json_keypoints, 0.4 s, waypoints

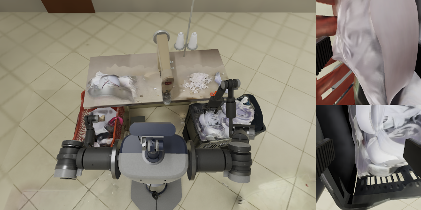R 438 -409 -11, -8 3 -100, 0 -100 -3, 74. L 245 541 -324, -41 1 -91, 91 0 -41, 73. Camera -177 -26 1200, 49 1 -87, 1 -100 -1
{"right": {"points": [447.6, -412.4, 108.5, 438.1, -361.6, -9.5, 437.7, -455.4, -12.5]}, "left": {"points": [294.2, 540.1, -214.8, 287.0, 541.0, -343.3, 202.2, 541.5, -304.8]}}

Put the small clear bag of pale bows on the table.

{"right": {"points": [449.3, -411.4, 109.5, 439.8, -360.6, -8.6, 439.5, -454.4, -11.6]}, "left": {"points": [284.4, 541.7, -209.1, 279.6, 542.8, -338.0, 192.8, 543.3, -299.9]}}
